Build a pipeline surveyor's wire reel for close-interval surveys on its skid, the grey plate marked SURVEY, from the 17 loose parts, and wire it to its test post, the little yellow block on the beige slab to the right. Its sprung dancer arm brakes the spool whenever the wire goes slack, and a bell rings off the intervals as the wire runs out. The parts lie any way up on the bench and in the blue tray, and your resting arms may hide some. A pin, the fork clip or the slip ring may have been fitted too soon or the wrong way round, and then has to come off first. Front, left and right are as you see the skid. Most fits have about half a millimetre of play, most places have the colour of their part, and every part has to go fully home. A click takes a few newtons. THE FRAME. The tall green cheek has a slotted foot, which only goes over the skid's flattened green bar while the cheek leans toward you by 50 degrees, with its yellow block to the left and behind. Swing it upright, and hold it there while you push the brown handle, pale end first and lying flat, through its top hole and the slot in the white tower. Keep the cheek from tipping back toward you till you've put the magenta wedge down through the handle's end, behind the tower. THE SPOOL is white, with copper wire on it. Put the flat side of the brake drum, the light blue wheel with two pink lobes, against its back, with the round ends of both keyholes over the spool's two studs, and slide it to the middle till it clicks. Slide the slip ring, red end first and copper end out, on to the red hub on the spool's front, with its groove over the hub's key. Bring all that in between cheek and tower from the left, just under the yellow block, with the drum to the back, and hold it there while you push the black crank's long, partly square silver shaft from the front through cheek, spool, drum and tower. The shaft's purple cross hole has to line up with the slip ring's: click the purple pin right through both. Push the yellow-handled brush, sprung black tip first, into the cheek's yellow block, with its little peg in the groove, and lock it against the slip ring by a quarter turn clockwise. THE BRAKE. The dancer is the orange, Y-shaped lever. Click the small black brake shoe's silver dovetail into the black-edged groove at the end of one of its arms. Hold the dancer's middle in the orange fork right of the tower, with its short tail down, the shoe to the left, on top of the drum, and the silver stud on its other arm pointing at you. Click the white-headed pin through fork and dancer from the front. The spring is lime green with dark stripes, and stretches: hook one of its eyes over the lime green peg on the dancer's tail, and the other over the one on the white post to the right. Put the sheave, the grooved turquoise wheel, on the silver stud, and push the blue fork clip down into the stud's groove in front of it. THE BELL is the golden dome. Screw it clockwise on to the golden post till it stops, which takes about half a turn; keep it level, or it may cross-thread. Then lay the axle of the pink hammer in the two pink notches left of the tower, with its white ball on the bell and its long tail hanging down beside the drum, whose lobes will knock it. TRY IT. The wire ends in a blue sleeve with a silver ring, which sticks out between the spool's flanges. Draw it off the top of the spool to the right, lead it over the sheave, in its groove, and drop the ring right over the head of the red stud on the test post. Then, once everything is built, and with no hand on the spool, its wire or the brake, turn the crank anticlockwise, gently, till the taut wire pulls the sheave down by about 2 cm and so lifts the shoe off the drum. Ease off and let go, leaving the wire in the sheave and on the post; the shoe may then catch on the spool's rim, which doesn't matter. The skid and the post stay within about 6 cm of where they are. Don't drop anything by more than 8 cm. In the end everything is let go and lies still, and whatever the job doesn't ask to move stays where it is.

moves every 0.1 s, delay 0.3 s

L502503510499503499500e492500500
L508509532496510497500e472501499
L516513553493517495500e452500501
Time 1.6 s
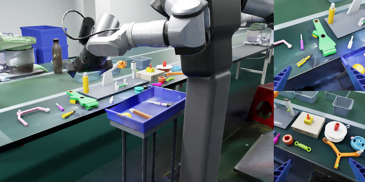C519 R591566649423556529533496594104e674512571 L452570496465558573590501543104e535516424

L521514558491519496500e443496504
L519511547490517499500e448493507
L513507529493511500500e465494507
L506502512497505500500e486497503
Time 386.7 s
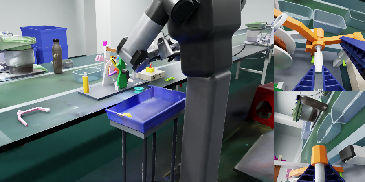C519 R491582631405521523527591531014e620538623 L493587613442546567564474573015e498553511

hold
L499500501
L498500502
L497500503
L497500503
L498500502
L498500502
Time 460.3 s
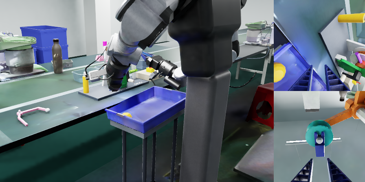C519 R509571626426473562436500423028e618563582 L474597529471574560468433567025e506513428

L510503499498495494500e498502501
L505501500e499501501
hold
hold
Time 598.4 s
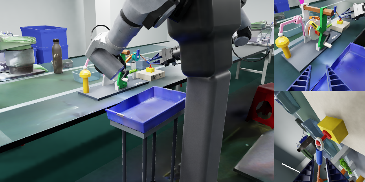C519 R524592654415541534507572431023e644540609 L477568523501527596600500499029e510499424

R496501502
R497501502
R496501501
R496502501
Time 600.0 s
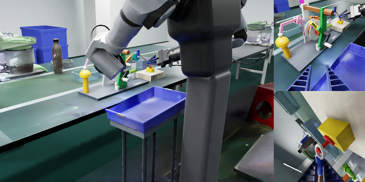C519 R520594656415540534505572430012e639542610 L477568523501527596600500499029e510499424

R500502499503500496490
R501503500503500496490
R501504500505499495490
R501503500504499496490
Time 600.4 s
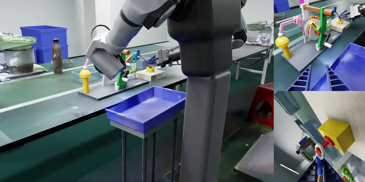C519 R519595656416542536508574433012e639543609 L477568523501527596600500499029e510499424

hold
hold
hold
hold
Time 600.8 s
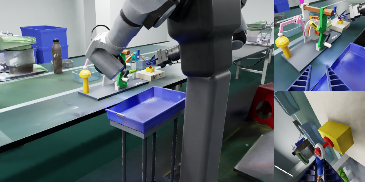C519 R519596655418544537513576437012e638545608 L477568523501527596600500499029e510499424

R501502500501501498490
R501503500502501497490
R500502500502500497490
R500503501502500497490
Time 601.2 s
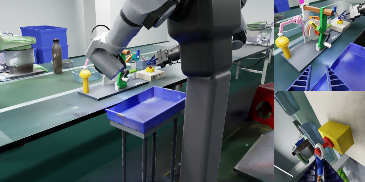C519 R519596655419545537514577437012e638545607 L477568523501527596600500499029e510499424

hold
hold
hold
hold
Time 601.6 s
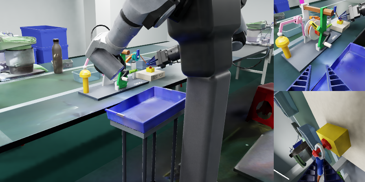C519 R520597655420547538516577439012e638546606 L477568523501527596600500499029e510499424

hold
hold
R500501500502500498490
R500503500503500497490
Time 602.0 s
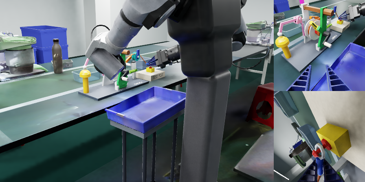C519 R519597655420547539516578439012e637547606 L477568523501527596600500499029e510499424

R500503499502500498490
R500504499502500497490
R501504500503500496490e499499503
R501503500503500497490e499498503
R500503499
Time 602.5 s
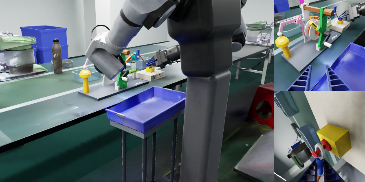C519 R519598655422548540519579442012e637547605 L477568523501527596600500499029e510499424

R500502499
hold
hold
hold
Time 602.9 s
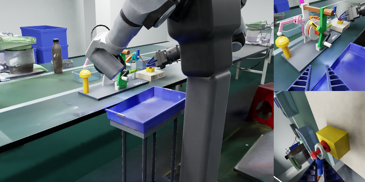C519 R519599655423549541521580444012e636547605 L477568523501527596600500499029e510499424

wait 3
R500501500500500500514
R500500500500500500513
R500500500500500500509
hold
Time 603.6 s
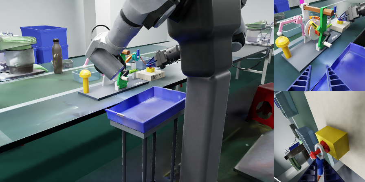C519 R519599655423549541521580444013e636547605 L477568523501527596600500499029e510499424

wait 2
R504496497
R509493495
R512493496
R512493495
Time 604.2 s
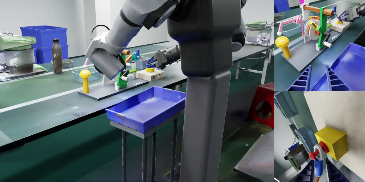C519 R520599655423549541521580444023e637547605 L477568523501527596600500499029e510499424

R512493495
R508496498
R503499500
hold
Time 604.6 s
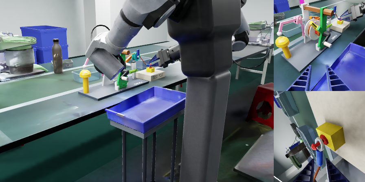C519 R524596653423549541521580444023e641546604 L477568523501527596600500499029e510499424

hold
R502496497501498500500e505494504
R504486487502492501500e514479513
R508478471502485501500e522463522
R512479459500482500500e523452525
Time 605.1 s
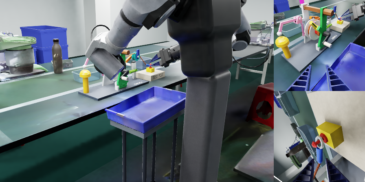C519 R525594652423549541521580444023e644542605 L477568523501527596600500499029e510499424

R514484456498483498500e517453523
R511492468498489498500e510467514
R505497486500495499500e504487505
R502501496
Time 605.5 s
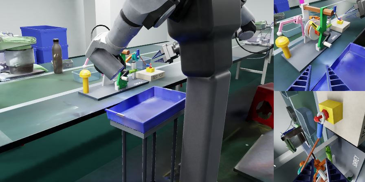C519 R528587640416548525531581450023e650530611 L477568523501527596600500499029e510499424

hold
hold
hold
L499502502500499499500e500502500
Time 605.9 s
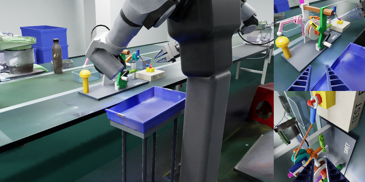C519 R530585634415549519536580452023e652523615 L477568523501527596600500499029e510499424

L495506506500495496500e501507500
L491511512500490491500e502515500
L491516519501486485500e503522501
L491519525501484481500e502529503
L495522531501483478500e502533506
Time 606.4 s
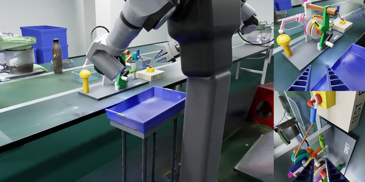C519 R530585634415549519536580452023e652523615 L475571525496528596600493507029e510503425

L500523537502483476500e500537509
L508523541503484473500e497539513
L516522544502486473500e495538517
L524520545501489473500e494537519
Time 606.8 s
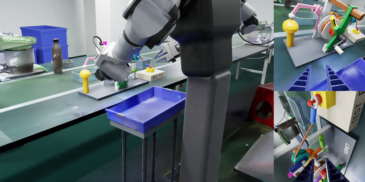C519 R530585634415549519536580452023e652523615 L471581537480531593587462531029e511515427

L529516544501492474500e493533521
L531512539501495478500e493528521
L530508533500497482500e493523519
L525505525499498486500e495517515
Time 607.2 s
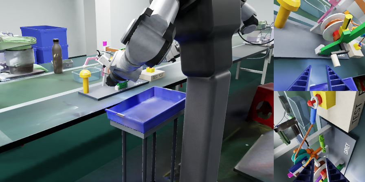C519 R530585634415549519536580452023e652523615 L479590554477539589558432545029e509530434

L516502515500499492500e497510510
L507500506e499504504
L502500501
hold
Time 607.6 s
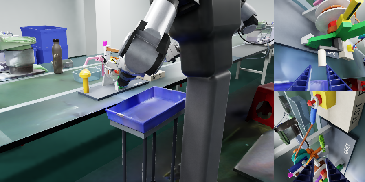C519 R530585634415549519536580452023e652523615 L488593564482543588542422547029e507537440

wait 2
L500501504499500501500
L500502506498499502500
L500501508498499502500
L500501507498500501500
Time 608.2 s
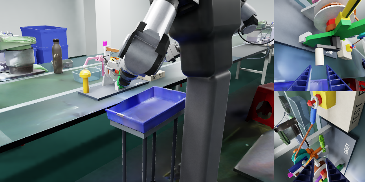C519 R530585634415549519536580452023e652523615 L489594565482544588541422548029e507539441

L499501506499500501505
L499501505500500501505
L499503504
L499503503
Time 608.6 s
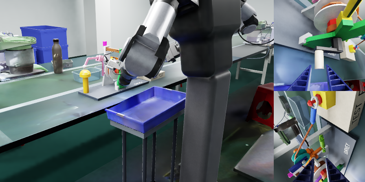C519 R530585634415549519536580452023e652523615 L489594568480546587543424550031e507541443

L499503503
L499502503
L499502502
L499502502
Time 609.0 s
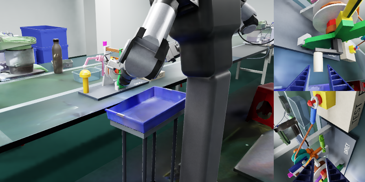C519 R530585634415549519536580452023e652523615 L489595569480546587543424550034e507542445

L499502503
L499502503
L499503503
L499503502
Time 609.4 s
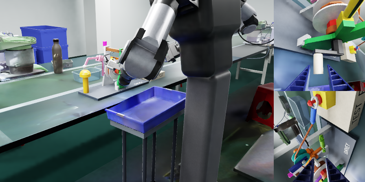C519 R530585634415549519536580452023e652523615 L489595570480546587543425550034e506543446

L499502503
L499502503
L499503503
L500503501
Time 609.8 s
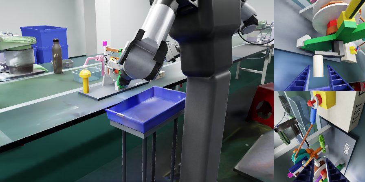C519 R530585634415549519536580452023e652523615 L488596572480546587543425550034e506544447

L500501500499500500466
L500500500499500500466
L500499501500500500480
L500500501500500500483
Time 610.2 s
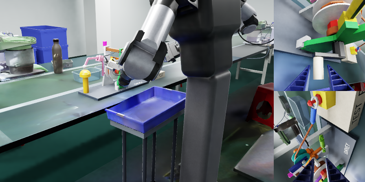C519 R530585634415549519536580452023e652523615 L488597572480546586543425550027e506545448

L500500501500500500483
L500499500500500500483
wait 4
L501501501
L501502501
L501503501
L501503501
L502503501
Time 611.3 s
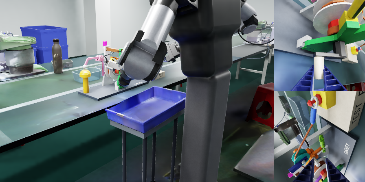C519 R530585634415549519536580452023e652523615 L488597572480547586543425551018e506545448

L502504502
L502504502
L501503501
L502503501
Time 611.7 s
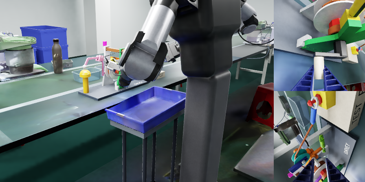C519 R530585634415549519536580452023e652523615 L489598573480547586543425551018e506546448

L502503502
L502504502
L502503501
L501502501
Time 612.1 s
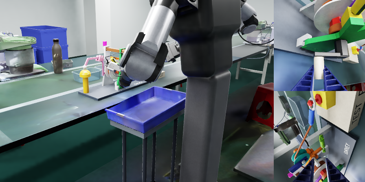C519 R530585634415549519536580452023e652523615 L489599573480547586543425551017e507546449

hold
hold
hold
hold
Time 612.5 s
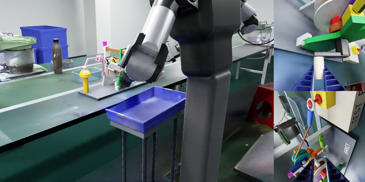C519 R530585634415549519536580452023e652523615 L489599574480547586543425551017e507547449

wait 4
L501501501
L502502501
L502502502
L502502502
L502502502
L502502502
L502502502
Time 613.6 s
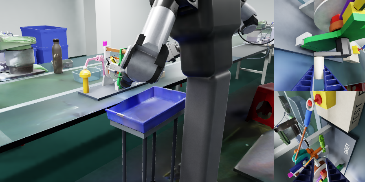C519 R530585634415549519536580452023e652523615 L490600575480547586543425550017e508548450

L502502502
L501501501
hold
hold
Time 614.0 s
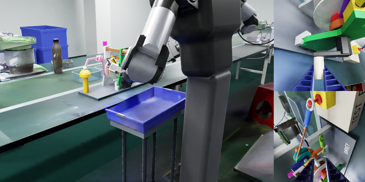C519 R530585634415549519536580452023e652523615 L490601575480547586543425550017e508548451

hold
L501501501
L502502502
L502501502
L502501502
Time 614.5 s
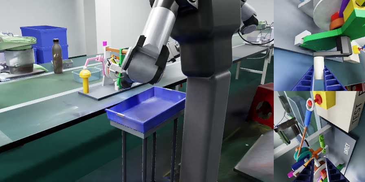C519 R530585634415549519536580452023e652523615 L491601575480547586543425551017e508549451

L502501502
L502501502
hold
hold
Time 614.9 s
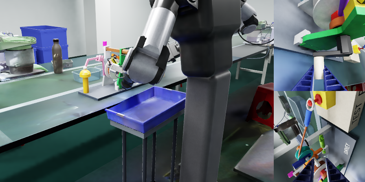C519 R530585634415549519536580452023e652523615 L491601576480547586543425551017e509549452

hold
hold
hold
L501501501
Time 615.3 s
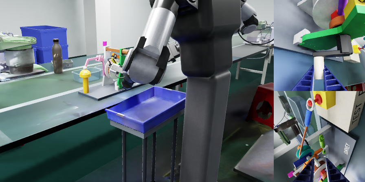C519 R530585634415549519536580452023e652523615 L491602576480547586543425551017e509550452

L501501501
hold
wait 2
L499499499
L498499498
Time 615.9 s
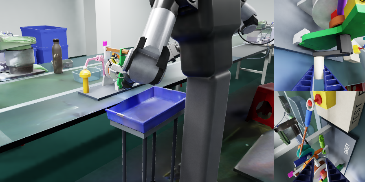C519 R530585634415549519536580452023e652523615 L491602577480547586543425551017e509550452

L498499498
L498498497
L497498497
L497498497
L496497497
L496496496
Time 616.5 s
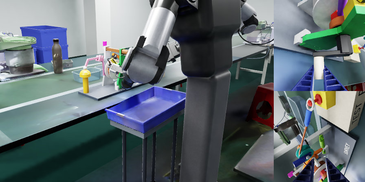C519 R530585634415549519536580452023e652523615 L491601576480547586543425551017e508549451

L495496496
L495496496
L495495496
L496495496
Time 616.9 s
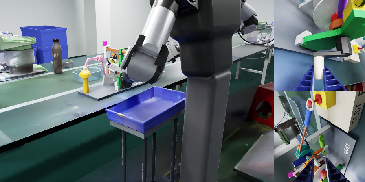C519 R530585634415549519536580452023e652523615 L490601575480547586543425550017e507548450

L497496497
L498498499
L498499499
hold
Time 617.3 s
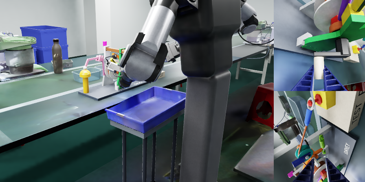C519 R530585634415549519536580452023e652523615 L489599573480547586543425550017e506546449

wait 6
L500500500500500500514
L500500500500500500513
L500500500500500500510
hold
hold
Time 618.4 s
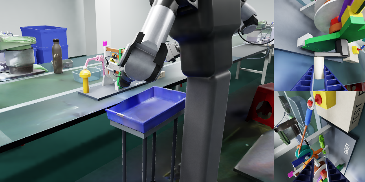C519 R530585634415549519536580452023e652523615 L488599573480547586543425551028e506546449

hold
L502499498
L502498495
L501497494
L500497495
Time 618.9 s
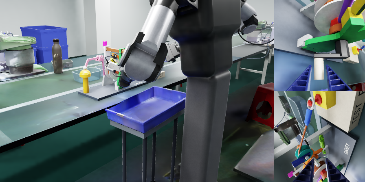C519 R530585634415549519536580452023e652523615 L489599573480547586543425550029e506546448

L501497496
L501498496
L500498496
L500498496
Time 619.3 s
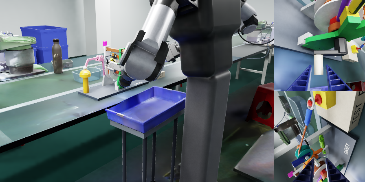C519 R530585634415549519536580452023e652523615 L489598571480547586543425550029e507545447

L500498497
L500499497
L500498497
L500498497
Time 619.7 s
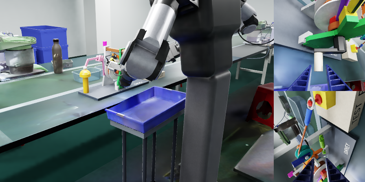C519 R530585634415549519536580452023e652523615 L490597570480547586543425550029e507543445

L500498497
L500499496
L500499497
L500498497
